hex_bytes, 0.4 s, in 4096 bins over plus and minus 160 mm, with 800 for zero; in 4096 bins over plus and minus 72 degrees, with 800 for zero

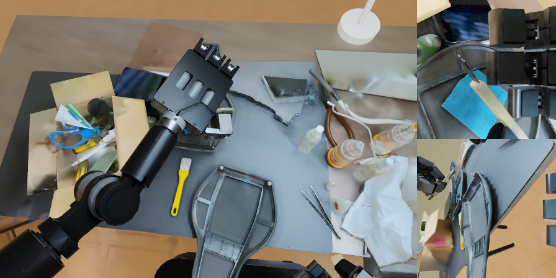R 177 556 -82, -57 -2 82, 42 -87 27, 85, tips -112 -52 139, -139 -148 136, -112 -167 137, -88 -186 129. L -52 545 256, -32 95 5, -13 -9 99, 0, tips -114 76 121, -93 90 113, -55 89 104, -33 106 97. Camera 613, -8 95 32, 100 8 0

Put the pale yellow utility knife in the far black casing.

5E46158B680E8058064268008008008008008008008008008008008007FE82C9CD7FD8057FEFFF8008008007FC8027F2800800800800800800
